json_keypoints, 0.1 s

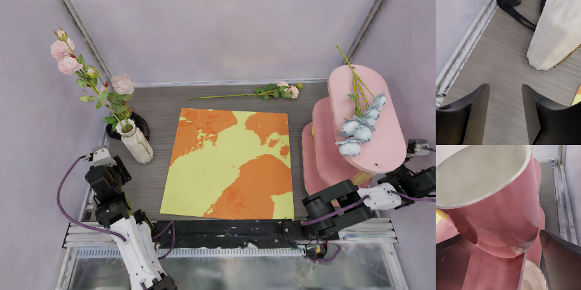R 230 -485 227, 99 16 -5, 14 -95 -27, 83. L 191 402 171, 82 38 -43, 42 -91 0, 40. Camera -156 13 955, 49 2 -87, -1 -100 -3
{"right": {"points": [111.2, -504.4, 232.9, 222.1, -436.0, 241.2, 236.9, -534.0, 213.5]}, "left": {"points": [93.0, 356.0, 222.7, 203.7, 374.7, 170.8, 178.4, 429.0, 171.0]}}

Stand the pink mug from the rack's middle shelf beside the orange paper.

{"right": {"points": [112.4, -505.0, 234.3, 225.7, -454.5, 237.3, 235.6, -515.1, 222.4]}, "left": {"points": [92.9, 356.0, 222.5, 203.6, 374.5, 170.5, 178.1, 429.3, 170.7]}}
